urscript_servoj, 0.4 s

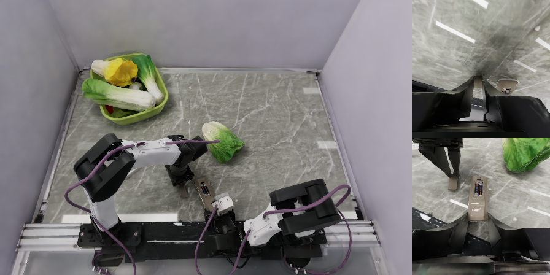R joints 100 100 24 16 68 58, 91 -33 18, 87 37 -32, 39 -92 0, 49. L joints -51 103 59 -48 -11 -75, 182 86 22, 14 14 -98, 41 -91 -7, 22. Camera -191 19 969, 51 -3 -86, -1 -100 3
servoj([1.7509, 1.7460, 0.4116, 0.2774, 1.1791, 1.0150]) # right
rq_move(109) # right
servoj([-0.8896, 1.7998, 1.0328, -0.8306, -0.1910, -1.3052]) # left
rq_move(191) # left

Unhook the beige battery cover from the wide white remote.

rq_move(142) # right
servoj([-0.8677, 1.7679, 0.9926, -0.7589, -0.1950, -1.2670]) # left
rq_move(223) # left
